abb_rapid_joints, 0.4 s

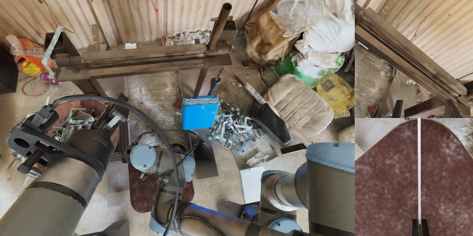R joints -22 -107 -119 -44 92 16, 304 86 455, 0 2 -100, 79 -62 -1, 2. L joints -95 -55 -122 -36 80 -44, 406 111 916, 83 -25 -50, 18 -73 66, 46. Camera 228 23 1286, 33 -11 -94, -16 -99 6
T_ROB_R: MoveAbsJ [-21.9,-107.2,-118.9,-43.9,91.5,16.2], vmax, fine, tool0;
T_ROB_R: g_MoveTo 2.2;
T_ROB_L: MoveAbsJ [-95.4,-55.1,-121.5,-35.6,80.0,-44.1], vmax, fine, tool0;
T_ROB_L: g_MoveTo 46.2;

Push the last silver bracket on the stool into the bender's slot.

T_ROB_R: MoveAbsJ [-30.7,-95.4,-122.0,-40.0,100.8,7.8], vmax, fine, tool0;
T_ROB_R: g_MoveTo 0.3;
